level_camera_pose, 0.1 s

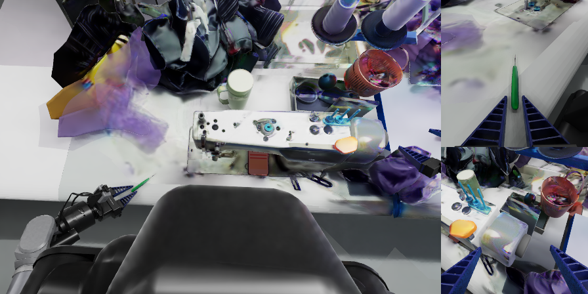R 504 547 195, -38 59 71, 89 3 45, 103. L -325 854 107, 66 51 55, 64 0 -77, 25. Camera 865, 0 95 30, 100 0 0
R626637299462559571589503545103 L419714277566551555564500423025

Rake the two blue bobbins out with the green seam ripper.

L419714277566551555564500423024
